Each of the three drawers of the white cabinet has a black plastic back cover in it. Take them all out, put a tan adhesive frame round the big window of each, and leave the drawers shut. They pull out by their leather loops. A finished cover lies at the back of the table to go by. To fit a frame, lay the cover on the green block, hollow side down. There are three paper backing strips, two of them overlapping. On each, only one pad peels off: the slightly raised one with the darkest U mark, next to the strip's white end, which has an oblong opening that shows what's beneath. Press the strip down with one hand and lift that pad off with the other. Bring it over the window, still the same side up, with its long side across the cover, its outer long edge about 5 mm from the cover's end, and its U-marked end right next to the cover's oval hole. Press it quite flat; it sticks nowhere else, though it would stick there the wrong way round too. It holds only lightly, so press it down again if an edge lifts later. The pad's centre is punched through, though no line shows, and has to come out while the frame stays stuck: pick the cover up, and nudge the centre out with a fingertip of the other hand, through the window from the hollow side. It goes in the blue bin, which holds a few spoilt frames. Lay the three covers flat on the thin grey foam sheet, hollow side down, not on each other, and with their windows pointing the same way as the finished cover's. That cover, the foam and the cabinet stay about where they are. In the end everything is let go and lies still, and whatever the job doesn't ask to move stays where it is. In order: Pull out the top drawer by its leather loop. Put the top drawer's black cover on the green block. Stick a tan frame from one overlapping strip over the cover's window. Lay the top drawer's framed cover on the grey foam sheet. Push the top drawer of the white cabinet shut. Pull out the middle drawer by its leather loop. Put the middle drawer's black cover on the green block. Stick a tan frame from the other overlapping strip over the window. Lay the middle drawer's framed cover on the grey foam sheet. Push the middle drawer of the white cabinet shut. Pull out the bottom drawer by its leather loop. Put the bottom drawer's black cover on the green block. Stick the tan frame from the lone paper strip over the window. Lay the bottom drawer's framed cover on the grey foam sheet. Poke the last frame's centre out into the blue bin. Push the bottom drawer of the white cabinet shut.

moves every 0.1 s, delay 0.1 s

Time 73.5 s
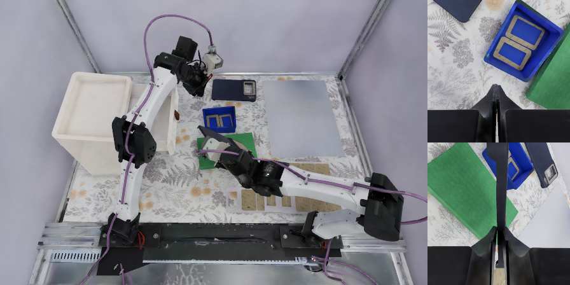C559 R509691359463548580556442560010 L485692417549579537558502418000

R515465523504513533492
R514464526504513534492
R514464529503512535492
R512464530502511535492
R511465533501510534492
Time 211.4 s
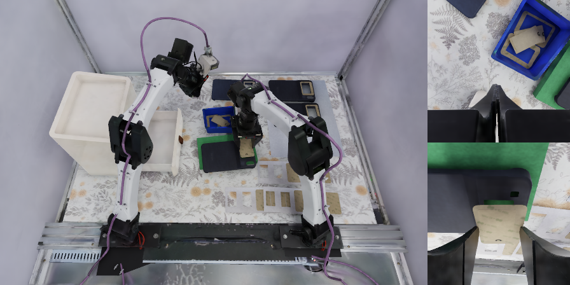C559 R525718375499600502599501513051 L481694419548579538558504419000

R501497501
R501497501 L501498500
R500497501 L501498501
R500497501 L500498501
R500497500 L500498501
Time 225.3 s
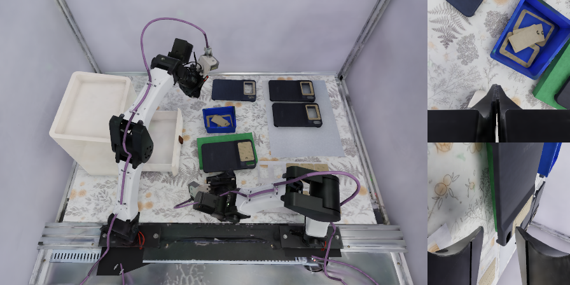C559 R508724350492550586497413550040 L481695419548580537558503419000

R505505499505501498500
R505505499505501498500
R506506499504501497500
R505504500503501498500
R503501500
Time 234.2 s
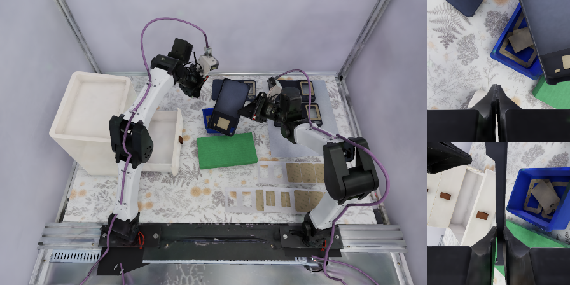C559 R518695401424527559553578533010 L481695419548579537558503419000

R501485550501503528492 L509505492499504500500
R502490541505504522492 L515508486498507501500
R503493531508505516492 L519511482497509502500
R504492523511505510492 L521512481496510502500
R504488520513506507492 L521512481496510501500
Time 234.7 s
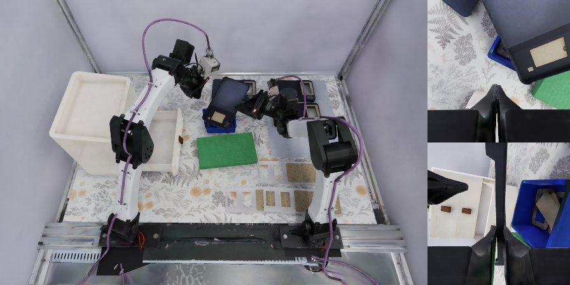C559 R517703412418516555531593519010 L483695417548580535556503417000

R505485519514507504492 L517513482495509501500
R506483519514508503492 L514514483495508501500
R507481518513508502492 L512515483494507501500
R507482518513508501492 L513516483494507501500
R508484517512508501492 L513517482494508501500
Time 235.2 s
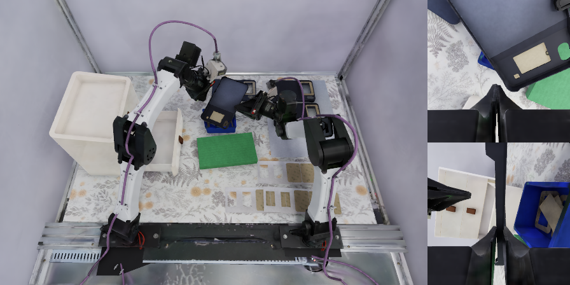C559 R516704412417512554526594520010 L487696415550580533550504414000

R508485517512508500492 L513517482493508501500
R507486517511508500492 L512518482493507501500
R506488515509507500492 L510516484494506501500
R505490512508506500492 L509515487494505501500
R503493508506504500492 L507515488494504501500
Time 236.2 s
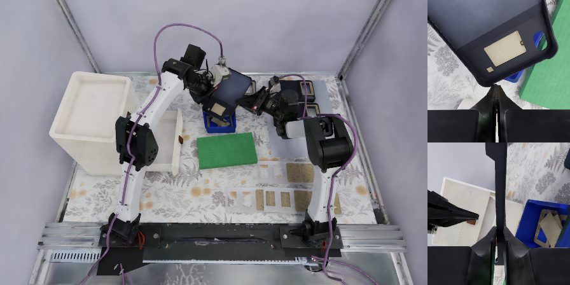C559 R518700417420505560527592528010 L491697410551582527545502410000

L502511496496501501500
L500511498497501501500
L499510500
L499507501
L498504501
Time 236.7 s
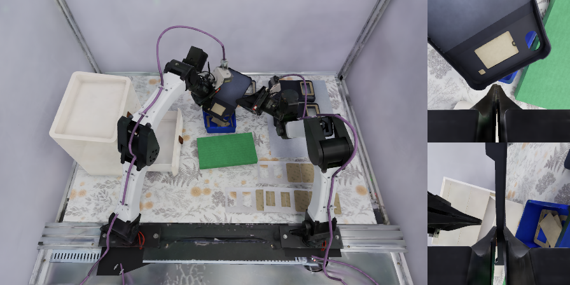C559 R518700417420505560527592529010 L492699409551582524543499410000

L498501501
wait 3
L507506503
L515512505
L514512506
L517513508
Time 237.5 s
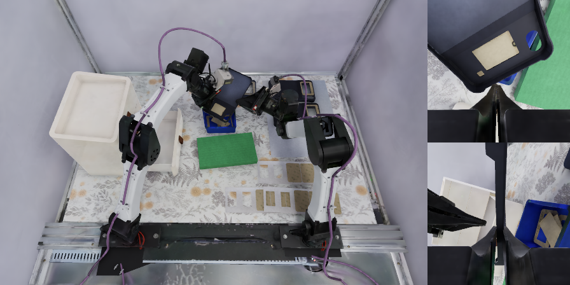C559 R518700417420505560527592528010 L492703409550584521542498409000

L517507511504498499500
L514499513505497498500
L513499514505497498500
L511500514505497498500
L510500515505497498500
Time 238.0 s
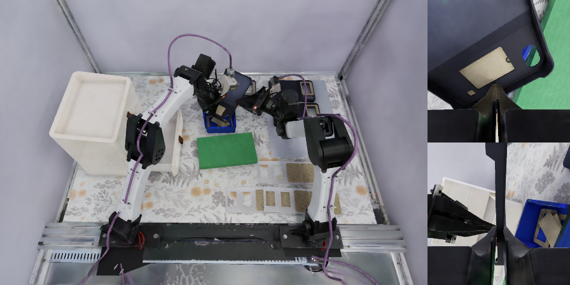C559 R518700417420505560527592528010 L497710409550585518541495409000

L509495514506497498500
R499498499 L509496514506497498500
R498497499 L510498514506497498500
R498497499 L511500514505497499500
R497497499 L512503514505497499500
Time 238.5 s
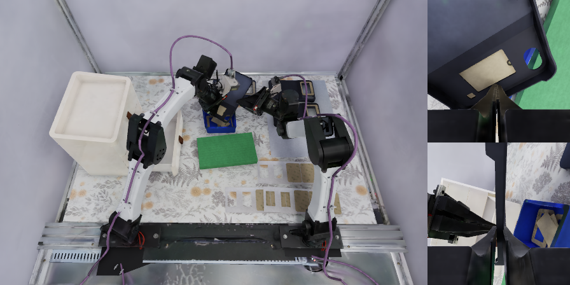C559 R519701417421506561528592527010 L498711409551584519541496409000

R497497498 L511502514505497499500
R498495499 L509500513505497499500
R497493498 L508497512505497499500
R497493498 L508497512505497499500
R497493498 L508497512505497499500
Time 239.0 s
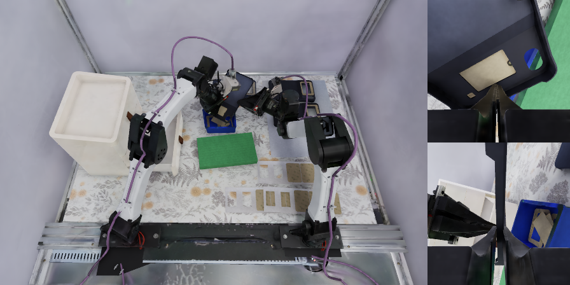C559 R519702418422507562529592526010 L498712410550584519542496409000

R497493498 L508497511505498499500
R497493497 L507497510505499499500
R496493496 L506497508504500498500
R495493495502497501492 L505497506503500498500
R494493495502497501492 L504497505503500498500
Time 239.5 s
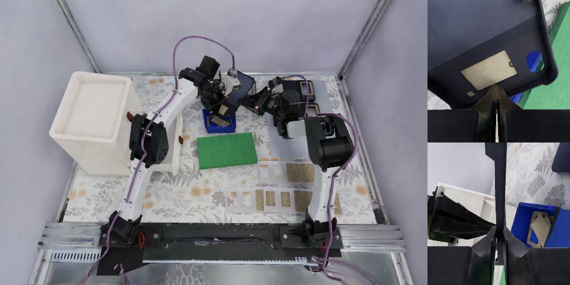C559 R520702419423507563530592526009 L499712412549584522544498410000

R494494494501497501492 L504498504
R494494494501497501492 L503498503
R494495494501496501492 L503498502
R494496493500496501492 L503498501
R494496493500496501492 L503499501
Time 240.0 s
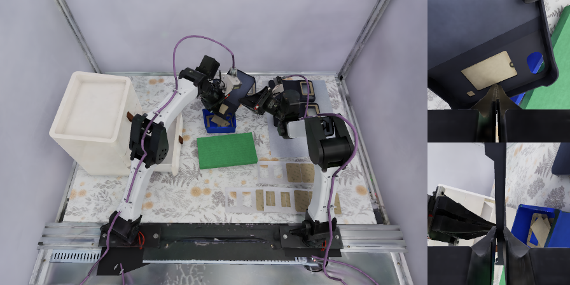C559 R520701419423506564530592527010 L499712413549584524544499410000

R494496494500496501492 L503499501
R494496494500496501492 L503499501
R495496494500496501492 L503499501
R495496494500497501492 L503499501
R495496494500497501492 L503499501
R495497494500497501492 L503499501
R495497495500497501492 L503499501
R496498495 L503499501
R496498495 L503499501
R496498495 L503499501
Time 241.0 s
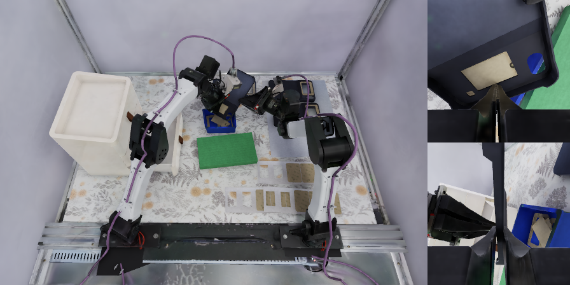C559 R520701419423505563529592528010 L499712413549584524545499411000

R496498496 L503499501
R496499496 L503499501
R496498496 L503499501
R496499496 L503499501
R496498496 L503499501
R496498496 L503499501
R496499496 L503499501
R496499496 L503499501
R496499496 L504501502
R496499496 L506503502
R496499496 L505503502
R496499496 L505503502
R496499496 L505503502
R496499496 L505503502
R496499496 L505503502
R496499496 L506502502
R496499496 L505502502
R496499496 L505502502
R496499496 L506503502
R496499496 L506503502
R496499496 L505503502
R496499496 L505502502
R496499496 L505502502
R496499496 L504498502
R496499496 L503494501
R496499496 L501490500
R496499496 L500485499
R497500496 L498482499
R497501497 L497479499
R498502498 L497482499
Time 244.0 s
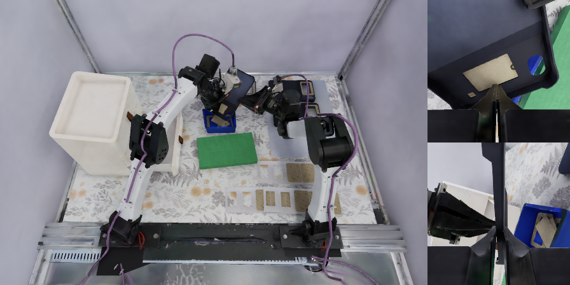C559 R519699417421504561526592528010 L499709413549583524545499411000

R503504504500503498492 L496489496
R512509511500507497491 L497494495
R511509511500507497491 L497494495
R511509511500507497492 L497495495
R511509510500507497492 L497494495
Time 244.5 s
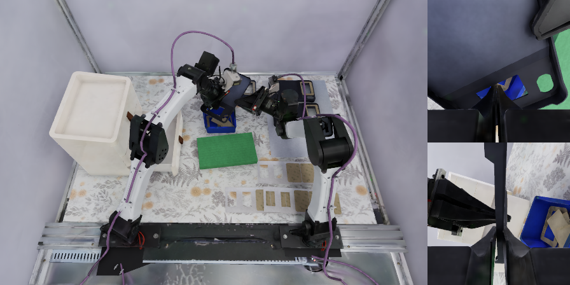C559 R516698415418503557523593529010 L499707413550583526545501411000

R510509510500506497492 L497495495
R510509510499506497492 L497495495
R510509510499506497492 L497495495
R509509509498506498492 L497495495
R509507509498506498492 L496496496
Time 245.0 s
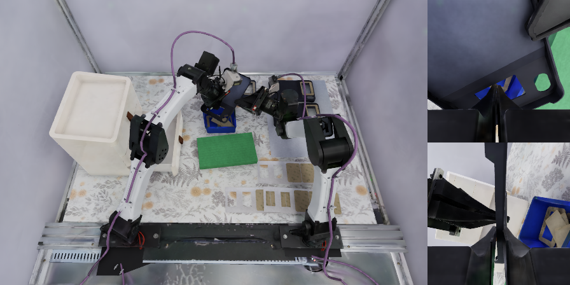C559 R516699415418504557525592530010 L500707413552582524543500410000

R507505507499505499492 L495496496
R505504505499504499492 L495497496
R504502504 L496497496
R503502502 L496497496
R502501501 L497496497
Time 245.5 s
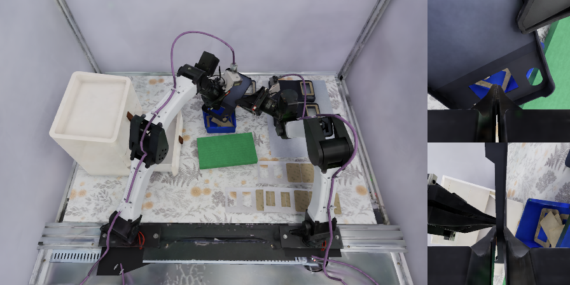C559 R517700416420505560528592528010 L500707412552582523543499410000

L497496499
L498495500
L498495501
L499495501
L499495502
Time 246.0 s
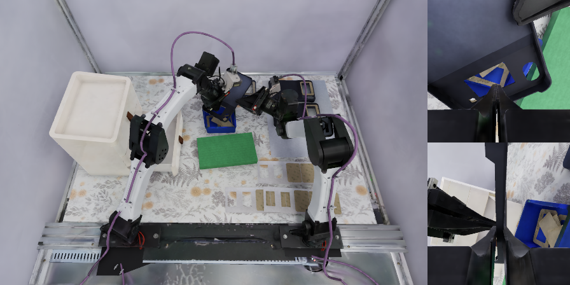C559 R518700417421505560528592528010 L500707411551583522543498410000

L499497502
L499499502
hold
hold
hold
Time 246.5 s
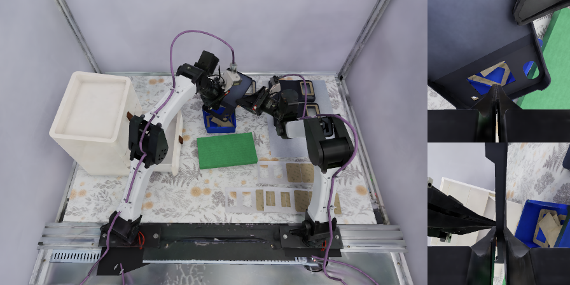C559 R518700417421505560528592528010 L500706412551583524543499410000

L494494498
L488487496
L476482488499503504500
L466480481498505507500
L468487481497505508500
L468500474495508513514
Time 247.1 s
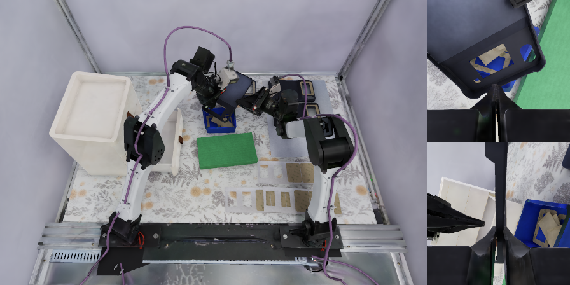C559 R518700417421506560528592528010 L493698409549584524541502409000

L469513468493510519506
L469526464491513524510
L470534461490514527500
L474541463490515528517
L478543464490516528513
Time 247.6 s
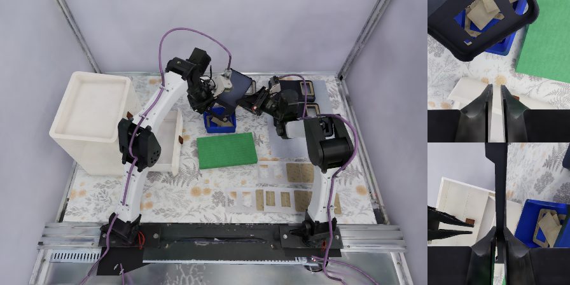C559 R518700417421506560528592528010 L484701399532594515529506404014

L479543469491516528522
L478543472492516528514
L476545474492515528522
L474548474491515529513
R500490500 L469546477491513528517
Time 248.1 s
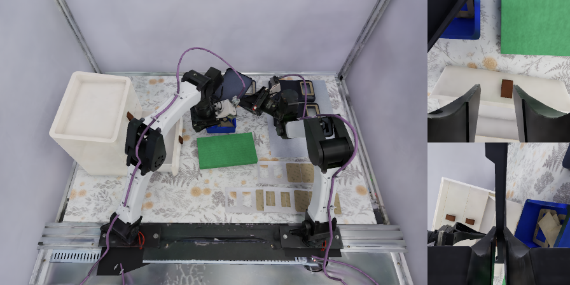C559 R518700417421506560528592528010 L480711391508599507510506401043

R500480500 L465543480492511526509
R503467499501500498492 L456539486493507522507
R506455499503500496492 L450533491494505519500
R506462501503500496492 L461522497497503513500
R514471502507501490492 L458511502499502509500
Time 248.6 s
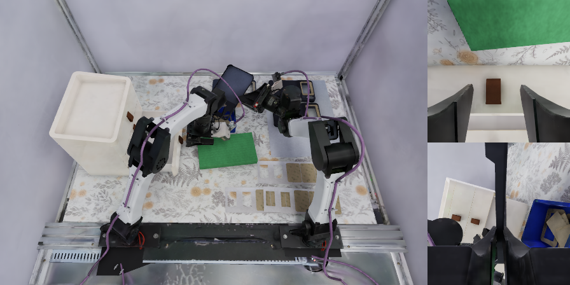C559 R519690415421506561529591529010 L468724384482598500498499400056

R520485501508502485492 L454506503500501508500
R519497499506502485492 L459506499499501507500
R522495498508501482492 L455508498498501508500
R523494497510501480492 L451509498497502510500
R519496497509501482492 L456510496496502509500
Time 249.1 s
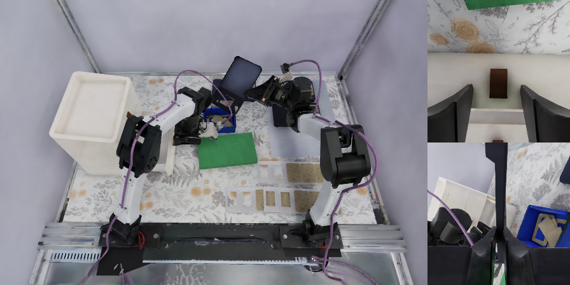C559 R526685415424512564544582536009 L456723386479598503498503400056

R522493497511501481492 L451509496496501510500
R524492497512501480492 L449509496496501510500
R520495499510501482492 L456509495496502510500
R524495498511502480492 L452509495496502510500
R526496497512503478492 L450509495496502510500
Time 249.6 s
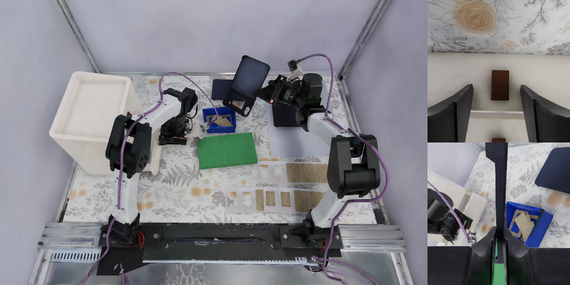C559 R534683413428518567558568544009 L443724387474597503498503400056

R530497495514503475492 L451509494496501509500
R534497494515504473492 L453508494496501508500
R534504492515504472492 L459508494496502507500
R534512490513504472492 L464508493495502506500
R533521488512503472492 L473508493495502506500
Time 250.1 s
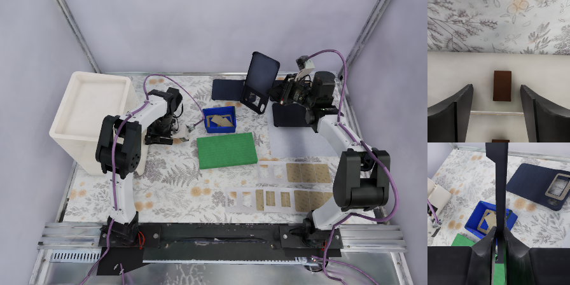C559 R544678410437522575575540552009 L430724388471595504498503400056

R533524488511504472492 L481508493495501505500
R533523488512503471492 L487509491495501505500
R532520488513503471492 L490509489494501504500
R532517488513502471492 L490509489494501504500
R532517488512502470492 L490509489494501504500
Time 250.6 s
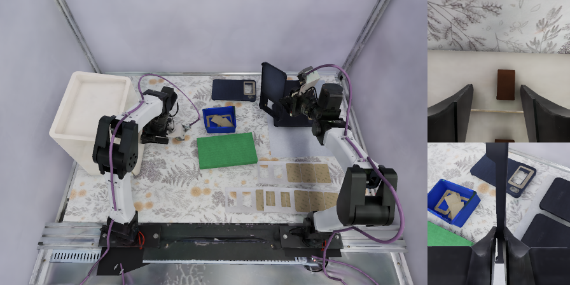C559 R556684404448527581585507552009 L426724389470595505497504400056

R531515488511501470492 L490509490495500504500
R530514488510501469492 L492506492496500503500
R528515486508500469492 L495504495497500502500
R527516485506500469492 L498503498
R520515489502499476492 L498502498
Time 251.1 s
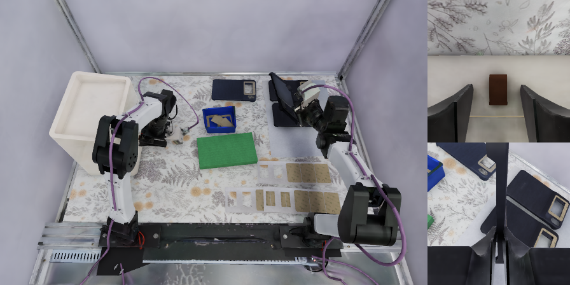C559 R567687398460530587581467549009 L424725387467594502497501400056

R518515490500499478492 L498502498
R515515491499499479492 L498502498
R514517489498499480492 L498502498
R511515491497500485492 L498502498
R510514493497500487492 L498502498
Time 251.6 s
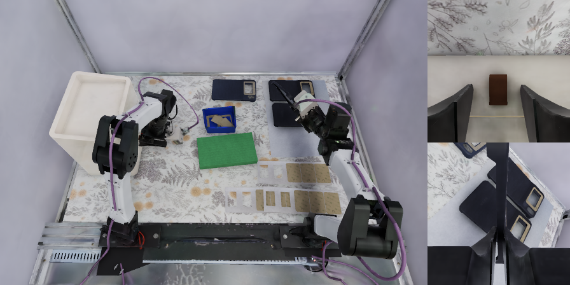C559 R572688394467535588570447547009 L424725387467594502497501400057

R509515494497500488492 L498502498
R508517493497499487492 L499502498
R508517492497499487492 L498502498
R508515493497499487492 L499502498
R506513495497499490492 L499502498
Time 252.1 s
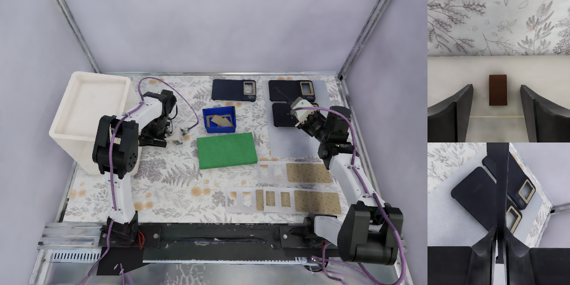C559 R575690391472538588562437547009 L424725386467594501496500400057

R504512497496499493492
R502512498496500496492
R501511499496500497492
R500510499496500498492
R499510499496499499492
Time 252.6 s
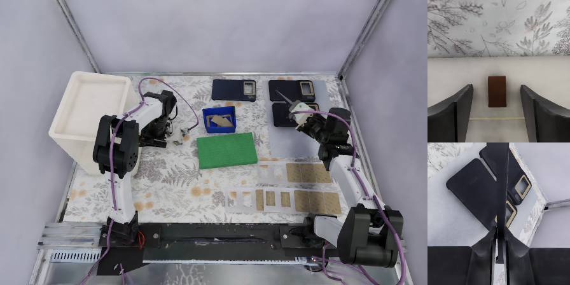C559 R576691391474539588559434547009 L424726386467594500496499400057

R499509499497499499492
R500507500
R499506501
R499505500
R499503500
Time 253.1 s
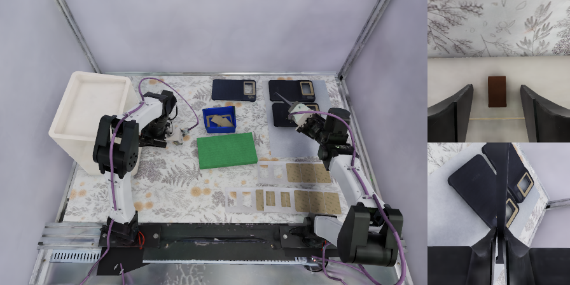C559 R576693391474542587558435549009 L424726386467594500496499400057

hold
hold
R503505495501500492492
R507511491501499484492
R511517487502499476492
